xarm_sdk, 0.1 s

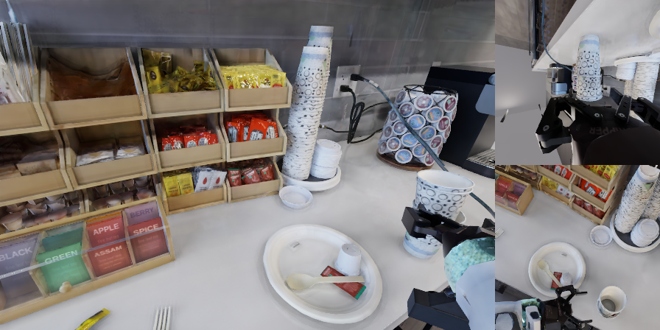R 412 86 148, 57 -79 -24, 80 59 -4, 88. Camera 277 549 416, 79 -39 -48, -43 -90 2
arm.set_servo_cartesian([411.7, 85.6, 148.2, -170.0, 75.7, 136.0])
arm.set_gripper_position(848)

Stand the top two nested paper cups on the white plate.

arm.set_servo_cartesian([417.9, 86.9, 143.1, -178.0, 79.4, 126.3])
